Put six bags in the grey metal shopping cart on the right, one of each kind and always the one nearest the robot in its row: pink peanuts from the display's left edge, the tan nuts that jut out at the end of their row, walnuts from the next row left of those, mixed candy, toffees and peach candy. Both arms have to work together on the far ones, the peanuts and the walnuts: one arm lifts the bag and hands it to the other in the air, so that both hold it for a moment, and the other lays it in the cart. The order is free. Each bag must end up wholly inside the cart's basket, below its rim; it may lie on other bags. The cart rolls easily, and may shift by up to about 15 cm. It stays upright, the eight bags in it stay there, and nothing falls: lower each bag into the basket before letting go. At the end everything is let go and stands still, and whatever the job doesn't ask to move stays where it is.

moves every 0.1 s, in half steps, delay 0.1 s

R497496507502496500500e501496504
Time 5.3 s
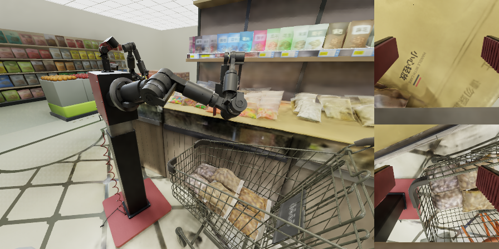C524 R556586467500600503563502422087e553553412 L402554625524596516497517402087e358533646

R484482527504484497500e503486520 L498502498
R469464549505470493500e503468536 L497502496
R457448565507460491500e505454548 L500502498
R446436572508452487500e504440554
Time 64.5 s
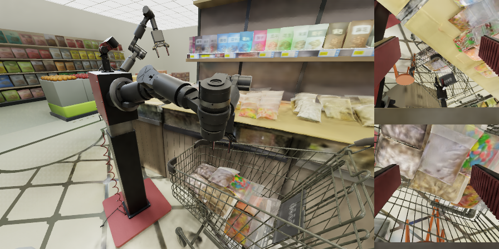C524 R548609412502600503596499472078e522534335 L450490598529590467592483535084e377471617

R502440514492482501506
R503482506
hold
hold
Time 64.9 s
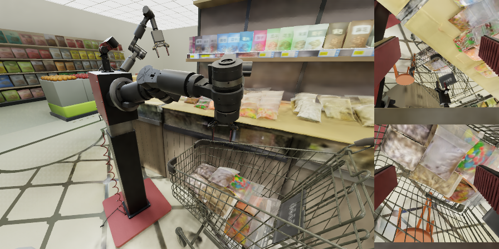C524 R548599415501600499599499483083e531524341 L450490598529590467592483535084e377471617

hold
R507490505e505492503
R523462521504494497500e514472514
R539424545507488495500e524444529
R545386576511484494500e537418549
R540356611513476494500e545400572
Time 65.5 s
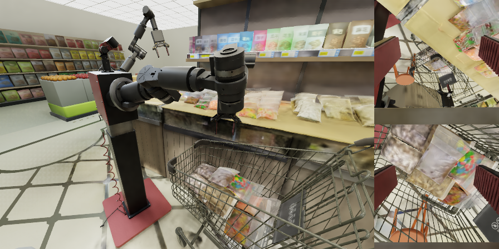C524 R554587421502600502599498489083e534517346 L450490598529590467592483535084e377471617

R518334643517466493500e546392592
R484322672522458497500e540392611
R439320695527450502500e533398631
R395330699525442508500e524410642
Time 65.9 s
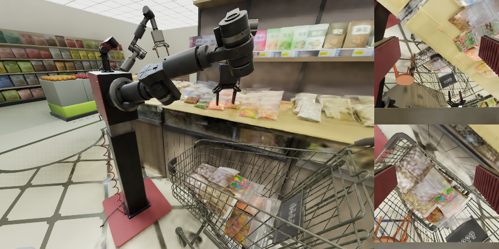C524 R554553452502598518599495515083e542496365 L450490598529590467592483535084e377471617

R362342690526438510500e514424652
R338360669525440517500e503442645
R332382637521444519500e495458636
R349404602517454520500e492474614
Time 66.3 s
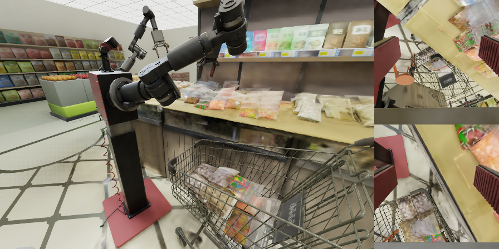C524 R525521489482593532583497555083e545481393 L450490598529590467592483535084e377471617

R378430568512464516500e490486586
R426460537508478511500e493494551
R472486514503492506500e497498521
R494498503
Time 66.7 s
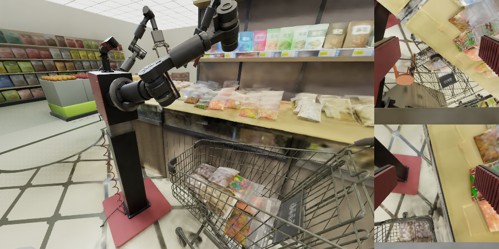C524 R505509502465588534569499572083e544478409 L450490598529590467592483535084e377471617

hold
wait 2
L507504507502500498500e498502502
L522512525505498495500e497506508
L542524553509496491500e496512513
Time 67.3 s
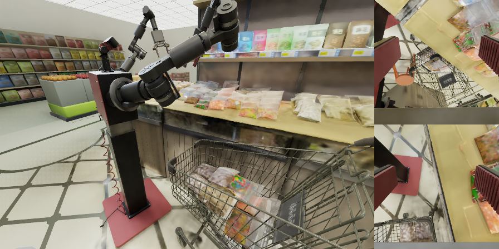C524 R504509502465587534569500573083e544478410 L451490599530590468592481535084e377471618

L562538582514494486500e493518521
L574550611522492485500e488524528
L577562641528492484500e486528530
L573576669536494485500e481534537
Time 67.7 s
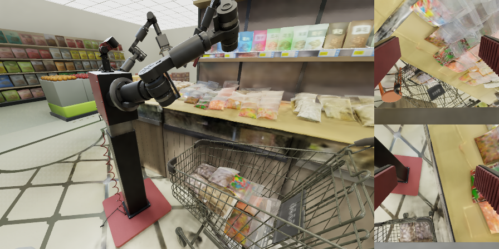C524 R504509502465587534569500573083e544478410 L465498618541589481588466533084e375475622

L564586693543498488500e477536540
L546594710549502493500e475538538
L529600718554504498500e471540540
L509604721557510504500e469542539
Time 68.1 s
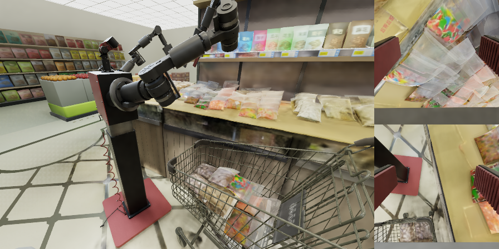C524 R504509502465587534569500573083e544478410 L479518664549586515585449514084e370483630

L488608714558516512500e467542537
L470610700557520518500e464540533
L457608682554524523500e464538529
L450606659548526525500e466534527
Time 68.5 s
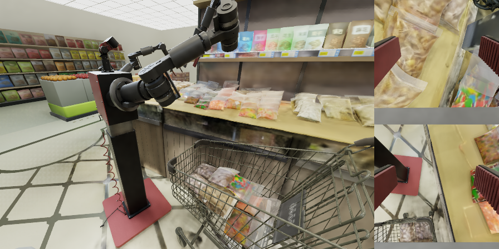C524 R504509502465587534569500573083e544478410 L476537702545579541589458482084e364490636

L446602633542526528500e467532523
L447596607536526527500e468528519
L449586582530524524500e470524516
L454572561521520521500e475520512
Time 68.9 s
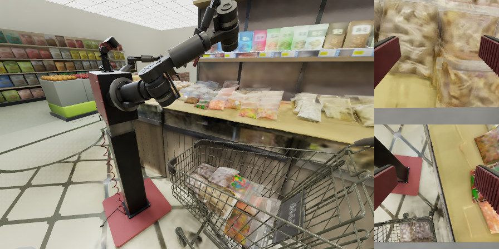C524 R504509502465587534569500573083e544478410 L466557728541572556588486455084e358496641

L466554541514516516500e483514508
L479534523509508509500e489508506
L491514509e496504503
hold
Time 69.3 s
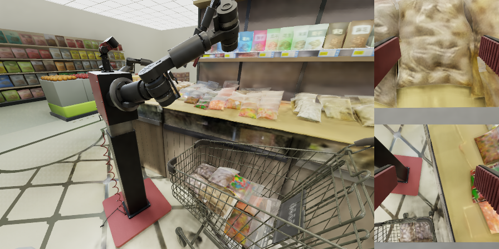C524 R504509502465587534569500573083e544478410 L461566736539570559584499445084e354499643

hold
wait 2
L505510503
L507520509
L510524511
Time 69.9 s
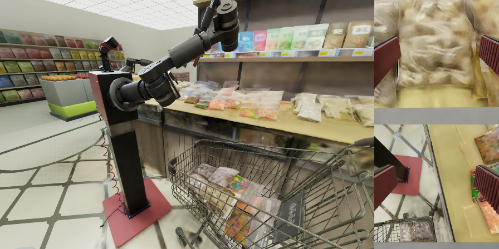C524 R504509502465587534569500573083e544478410 L461568737539570560584500445084e355500643

L510526513
L509520509
L507520509
L510522511
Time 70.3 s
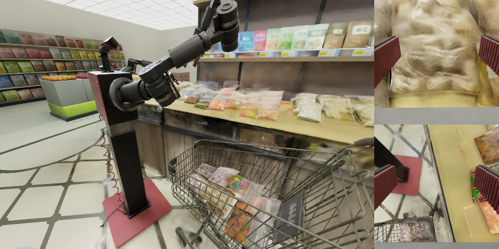C524 R504509502465587534569500573083e544478410 L463573739539570560584500445084e360501642

L510524511
L510524511
L507520509
L505510503500500500460
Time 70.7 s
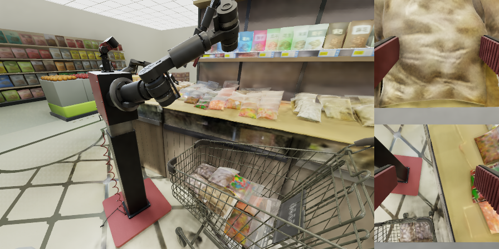C524 R504509502465587534569500573084e544478410 L465577741539570560584500445084e363503642

L502502500500500500460
L500500500498500500460
L500500500500500500460
L502500498500500500464
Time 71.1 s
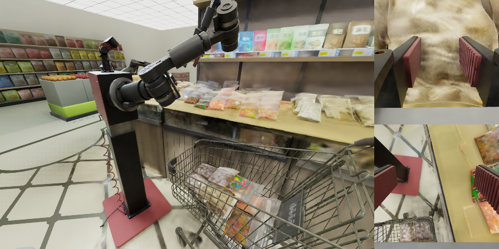C524 R504509502465587534569500573084e544478410 L464577743538570560584500446033e364503641

L504500497500502500470
L504502497500500500470
L502502498500500500470
L495462479
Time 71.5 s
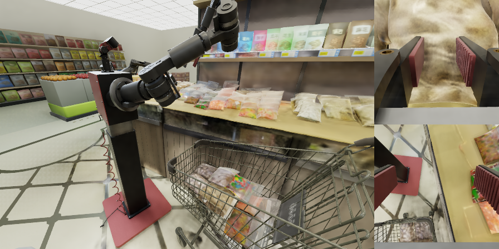C524 R504509502465587534569500573084e544478410 L464577743538570560584500446031e363503642

L486424458
L486416433500508500490
L490424419500510498490
L488428415500510498490
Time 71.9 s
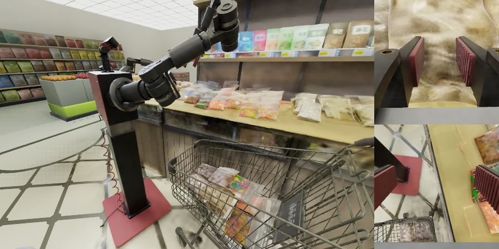C524 R504509502465587534569500573084e544478410 L461564729540571558582500443030e352498643

L489430413500510500490
L489430413500508498490
L489430413502510498490
L487432413502510498490
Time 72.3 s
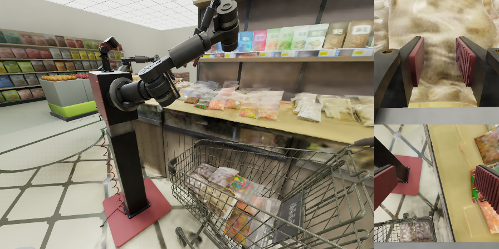C524 R504509502465587534569500573084e544478410 L458551711543571555578501438030e342497643

L487432413500510498490
L490430415500510500490
L489430413500508500490
L489432411500510498490
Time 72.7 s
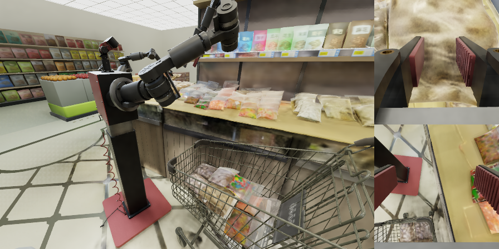C524 R504509502465587534569500573084e544478410 L456539695546572552575500433030e337496643

L489432411502510498490
L487432413502508498490
L489432413500510500490
L489432413500510500490
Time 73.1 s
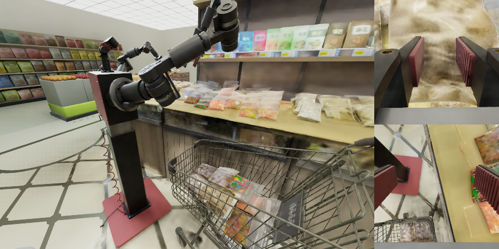C524 R504509502465587534569500573084e544478410 L453526676550571549570500429030e336494642

L489430411502510498490
L489430411502510498490
L489432411500510500490
L489432411500510500490
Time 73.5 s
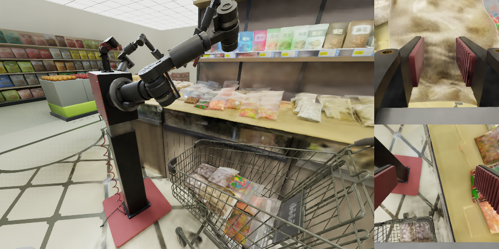C524 R504509502465587534569500573084e544478410 L450511655553572545564500423030e339488640

L489430411502510498490
L489430411502510498490
L487432411500510500490
L495458448
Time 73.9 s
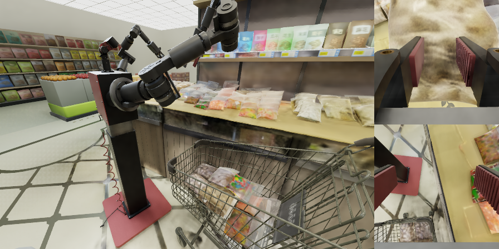C524 R504509502465587534569500573084e544478410 L447499639556571542560500420030e342481636

L500484486
hold
hold
hold
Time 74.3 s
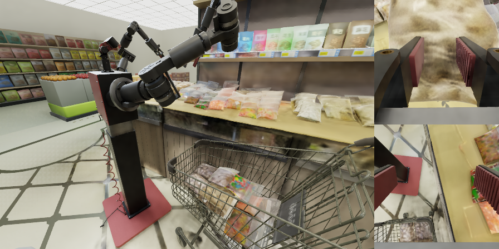C524 R504509502465587534569500573084e544478410 L447495635557571541558500419030e344478634

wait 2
L516502486502506500490e508496497
L557506445508522503490e531490490
L605516390515544506490e564482481
L645540330516564510490e593484473
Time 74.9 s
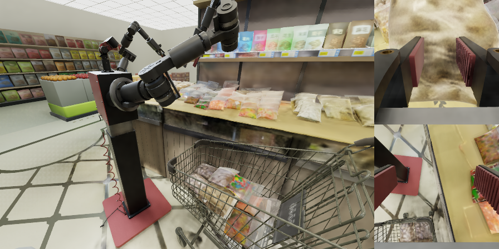C524 R504509502465587534569500573084e544478410 L455495627561570537548504412030e348477633

L661568273514580512490e618496465
L653596226508590511490e636516460
L584572326501554508490e585518476
L562576313497552505490e585532474
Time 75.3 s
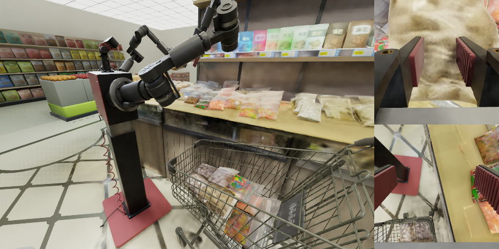C524 R504509502465587534569500573084e544478410 L485508582569572506494514401030e371477626

L569592232490578501490e614554463
L544606199482582503490e621574456
L513584241476566501490e603580459
L494556305478548501490e574570467
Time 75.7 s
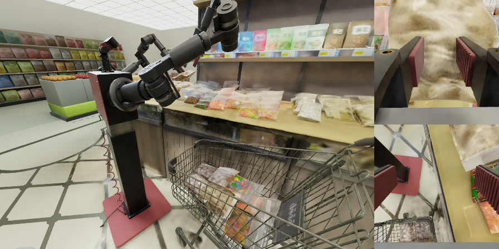C524 R504509502465587534569500573084e544478410 L496524530562571466446508416030e390487619

L491530384484528502490e543546478
L494514456494510501490e517520492
L499502492
hold
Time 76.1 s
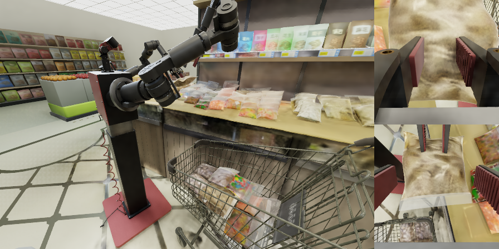C524 R504509502465587534569500573084e544478410 L495530509554567450432501427030e399496615

hold
hold
R499512504e502502498
R494542513500502498500e508512489
R486576516502506498500e515522476
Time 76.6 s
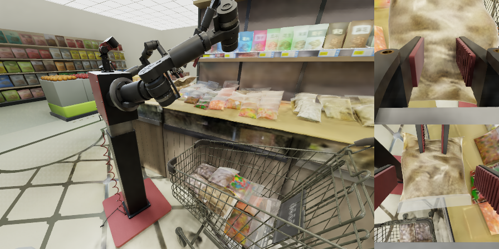C524 R504510503465587534569499572084e544479409 L495530509554567450432501427030e399496615

R479594511e517526465
R478590501500504500500e514522470
R482562499e509514480
R493526497e503506493
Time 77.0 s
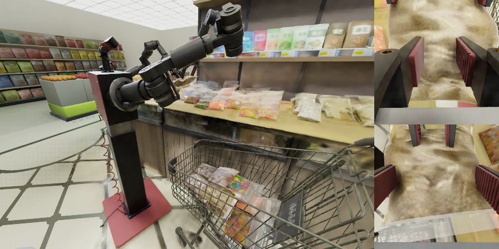C524 R499527505467587536571498570084e547483404 L495530509554567450432501427030e399496615

R500506498
hold
hold
hold
R500500500500500500460
